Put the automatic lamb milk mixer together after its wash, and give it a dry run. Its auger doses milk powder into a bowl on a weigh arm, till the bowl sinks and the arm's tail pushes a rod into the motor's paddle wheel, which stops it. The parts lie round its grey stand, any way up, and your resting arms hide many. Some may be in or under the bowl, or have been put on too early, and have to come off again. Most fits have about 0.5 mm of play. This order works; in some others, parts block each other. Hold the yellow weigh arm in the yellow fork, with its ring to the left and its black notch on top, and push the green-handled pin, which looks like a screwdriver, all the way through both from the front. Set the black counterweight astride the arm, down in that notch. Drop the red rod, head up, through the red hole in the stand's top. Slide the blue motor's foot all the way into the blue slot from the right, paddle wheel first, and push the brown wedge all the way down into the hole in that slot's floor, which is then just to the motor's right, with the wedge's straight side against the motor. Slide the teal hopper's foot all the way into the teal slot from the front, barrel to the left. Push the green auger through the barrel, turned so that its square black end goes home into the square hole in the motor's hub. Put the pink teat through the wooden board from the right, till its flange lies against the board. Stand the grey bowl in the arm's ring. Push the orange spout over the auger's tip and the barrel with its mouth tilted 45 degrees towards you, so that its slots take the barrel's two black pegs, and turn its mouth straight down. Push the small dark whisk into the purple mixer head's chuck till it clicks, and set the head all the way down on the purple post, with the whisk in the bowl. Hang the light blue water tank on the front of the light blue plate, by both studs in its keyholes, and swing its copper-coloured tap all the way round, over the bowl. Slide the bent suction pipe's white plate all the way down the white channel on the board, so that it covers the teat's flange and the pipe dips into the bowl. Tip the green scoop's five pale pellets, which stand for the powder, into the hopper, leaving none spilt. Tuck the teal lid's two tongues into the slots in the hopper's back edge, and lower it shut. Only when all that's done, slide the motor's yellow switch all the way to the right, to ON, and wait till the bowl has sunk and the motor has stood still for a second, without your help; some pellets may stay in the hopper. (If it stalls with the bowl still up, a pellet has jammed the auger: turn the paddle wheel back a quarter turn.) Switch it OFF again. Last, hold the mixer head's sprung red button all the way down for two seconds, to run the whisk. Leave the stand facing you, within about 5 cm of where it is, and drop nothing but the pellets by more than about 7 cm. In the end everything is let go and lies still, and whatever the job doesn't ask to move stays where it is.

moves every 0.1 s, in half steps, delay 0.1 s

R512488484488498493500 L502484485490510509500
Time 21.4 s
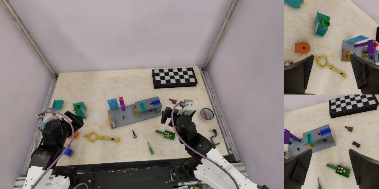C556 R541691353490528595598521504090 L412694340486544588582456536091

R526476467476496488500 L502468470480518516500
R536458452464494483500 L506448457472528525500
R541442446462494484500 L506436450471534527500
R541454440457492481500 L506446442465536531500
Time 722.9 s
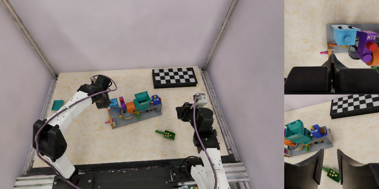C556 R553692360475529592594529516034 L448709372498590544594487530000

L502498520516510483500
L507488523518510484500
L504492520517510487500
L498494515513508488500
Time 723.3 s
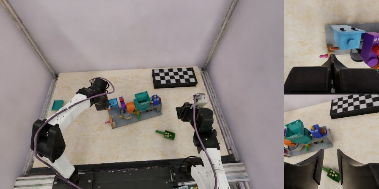C556 R553692360475529592594529516034 L448714372504590544594482528000

L499492517513508488500
L499492517513508488500
L500494515514508490500
L500494515512506490500
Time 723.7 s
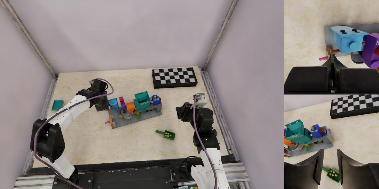C556 R553692360475529592594529516034 L447716373506589545594479527000

L500488513512506492500
L500482513512506492500
L497484511510506493500
L496482509510506493500
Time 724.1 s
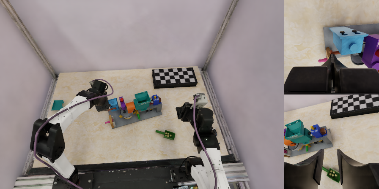C556 R553692360475529592594529516034 L448717374508588546594478526000

L496482509510504493500
L496482507509504495500
L496482507509504495500
L500482506507504496500
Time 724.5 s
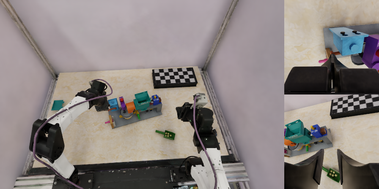C556 R553692360475529592594529516034 L447717374509588547594476525000

L501490504505502496500
hold
L502504499
L499504498
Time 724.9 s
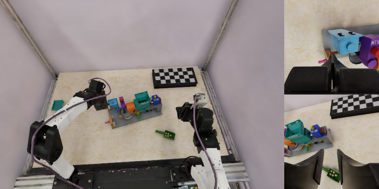C556 R553692360475529592594529516034 L447715375512586550594474523000

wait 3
L501508502
L502514506
L500518508
L500520508
L501526510
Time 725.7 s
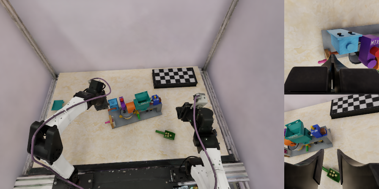C556 R553692360475529592594529516034 L448715375512585551594473523000

L501532510
L501538512
L500538508
L500536508
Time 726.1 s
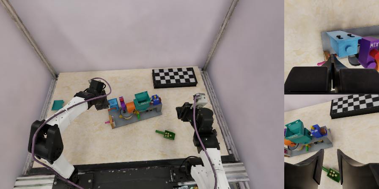C556 R553692360475529592594529516034 L448716377512585551593473523000

L501536510
L501536512
L501536510
L502530501
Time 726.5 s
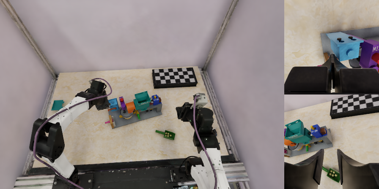C556 R553692360475529592594529516034 L448718378512585551593473523000

L504526493
L506522486497502503500
L509520483
L509512483
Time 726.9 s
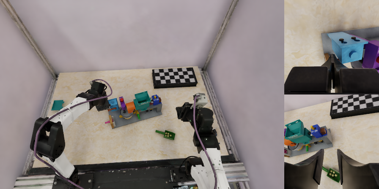C556 R553692360475529592594529516034 L448721377512586550594474523000

L509506481
L512502478
L513498482
L516494483
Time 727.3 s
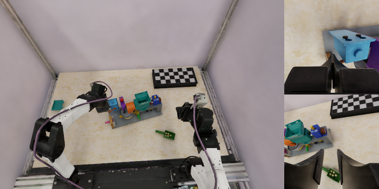C556 R553692360475529592594529516034 L448723375511587549594475523000

L514494483
L515496481
L516496483
L516496483
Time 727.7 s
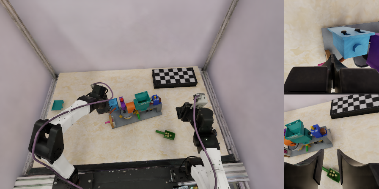C556 R553692360475529592594529516034 L449723373512586549594475522000

L518496484
L520498482
L518496484
L519496486
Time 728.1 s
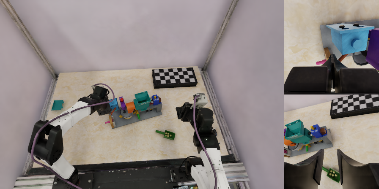C556 R553692360475529592594529516034 L451723371512586549594475522000

L519496488
L521496487
L522496489
L522496489
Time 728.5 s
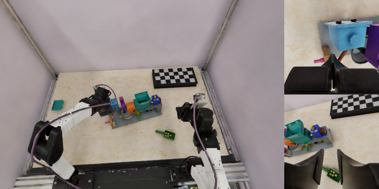C556 R553692360475529592594529516034 L453723369512586549594475522000

L522496491
L524496491
L521496492
L521496494
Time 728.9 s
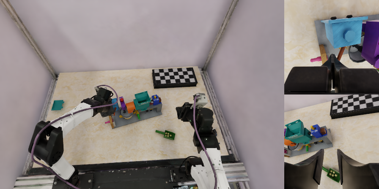C556 R553692360475529592594529516034 L455723368512586549594475521000

L522496498
L525496499
L525496499
L526496503
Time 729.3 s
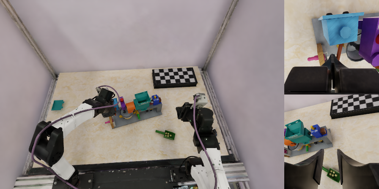C556 R553692360475529592594529516034 L457723368512586549594475521000

L527496507
L528496509
L526498509
L526502509
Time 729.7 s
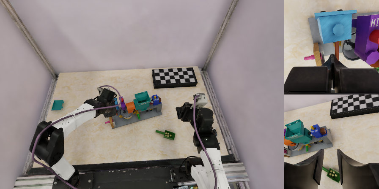C556 R553692360475529592594529516034 L459722368512586550594474521000

L526504511
L526502511
L524502512
L522502512
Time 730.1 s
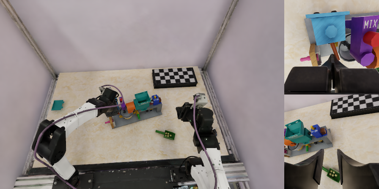C556 R553692360475529592594529516034 L462722369512586550594474521000

L523502514
L523502514
L522498517500494500500
L518496518502494499500
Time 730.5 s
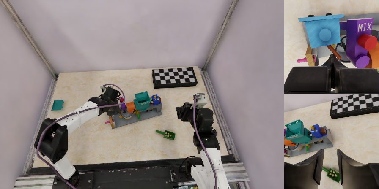C556 R553692360475529592594529516034 L464722370512586550594474521000

L516494518504494499500
L516492518506494498500
L517490522508494498500
L518488526509494495500
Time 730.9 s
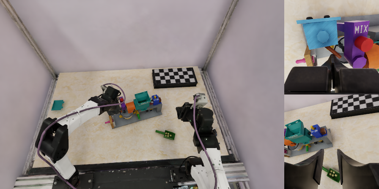C556 R553692360475529592594529516034 L464721371513585550594473522000

L518488526509494495500
L517488524508496498500
L517490522508496498500
L516490520508496498500
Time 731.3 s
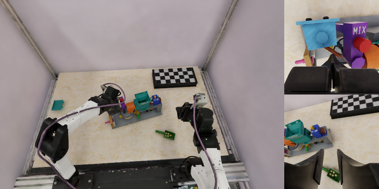C556 R553692360475529592594529516034 L464721372513585551594472522000

L516492518506496498500
L514492519506496498500
L513494517506496498500
L513494517506496498500
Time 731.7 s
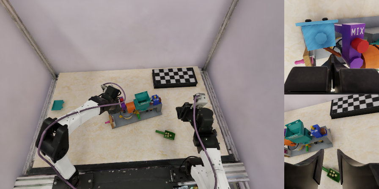C556 R553692360475529592594529516034 L465720372512585552594473522000

L500500500500500500500
hold
hold
hold
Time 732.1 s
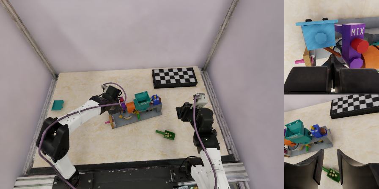C556 R553692360475529592594529516034 L465720372511585552594474523000

L499506490498500499500
L498512480494502500500
L495500470494502500500
L493486460494502500500
L490470451494502500500
L485456442494502500500
L482462445494502500500
L480478452492500502500
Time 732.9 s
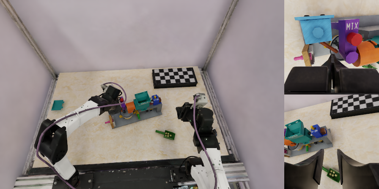C556 R553692360475529592594529516034 L466716370513584553593472523000

L480498460489500505500
L481512462487502506500
L481512464487502506500
L482510466489502505500
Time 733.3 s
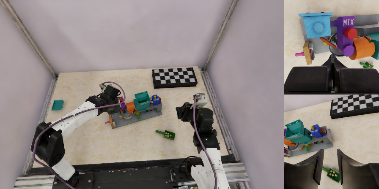C556 R553692360475529592594529516034 L466714369513583554593470523000

L482510468489502505500
L486508473493502504500
L491504482494502502500
L498504492
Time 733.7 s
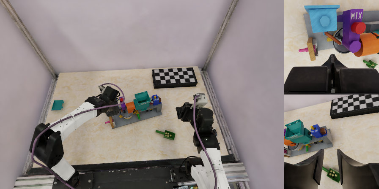C556 R553692360475529592594529516034 L463714365511586550593474524000

hold
hold
hold
hold
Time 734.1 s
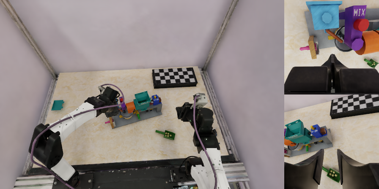C556 R553692360475529592594529516034 L463715364512586549594474524000

hold
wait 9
L513494500512504511500
L522486498519506523500
L533482492528508531500
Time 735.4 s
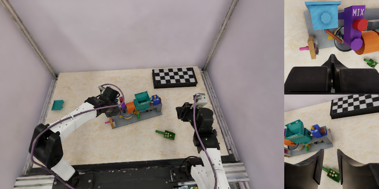C556 R553692360475529592594529516034 L464714364511586550594474523000

L538480489534510538500
L534480494538506539500
L531482499541504542500
L529490500541502542500
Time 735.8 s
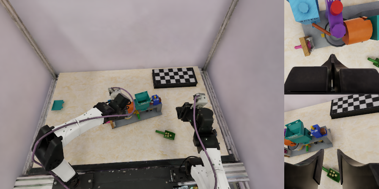C556 R553692360475529592594529516034 L472712360504579561598486511000

L529496498542502544500
L525498499541502542500
L521496500541502542500
L516500504541500540500
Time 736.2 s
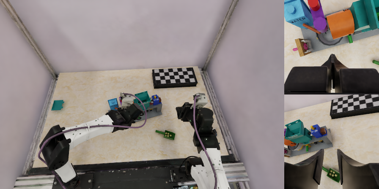C556 R553692360475529592594529516034 L480713358496568573600503503000

L512504505538500539500
L507506504538500537500
L506506505535500535500
L502506508535500534500
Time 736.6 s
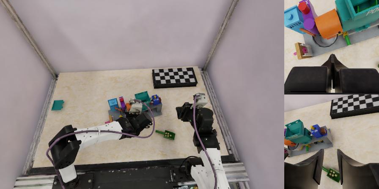C556 R553692360475529592594529516034 L485715357490555583598518500000

L501504510532500532500
L497506511532500530500
L497504511529500529500
L495502512528500525500
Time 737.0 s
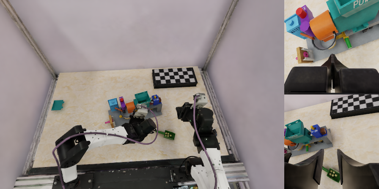C556 R553692360475529592594529516034 L487717358486542589595531500000

L495502512526500524500
L493500512525500520500
L493500510522500519500
L493498510520500517500
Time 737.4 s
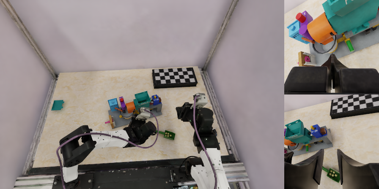C556 R553692360475529592594529516034 L487720360485533593592540500000

L491498511519498515500
L491496513516496512500
L487496514513496509500
L486496517510494505500
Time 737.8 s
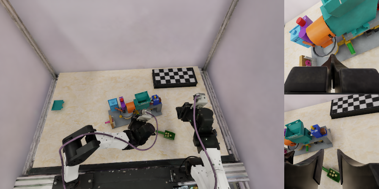C556 R553692360475529592594529516034 L487720362486526596589545501000

L482496518507494504500
L483498513506494505500
L477502515504494505500
L477504515502494506500
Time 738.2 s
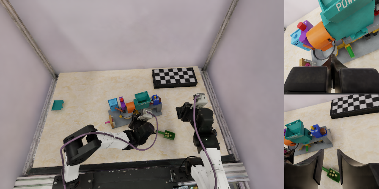C556 R553692360475529592594529516034 L488719363487523597589546501000

L481508512501494504500
L484508509499494504500
L487510504
L488508501
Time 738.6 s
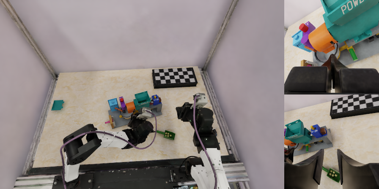C556 R553692360475529592594529516034 L487719365486522596589546503000

L488508501
L488508501
L488506501
L490506501
L492504500
L496502499
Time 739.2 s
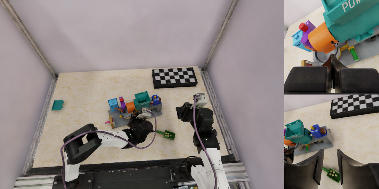C556 R553692360475529592594529516034 L486720365485522596588547503000

hold
hold
hold
hold
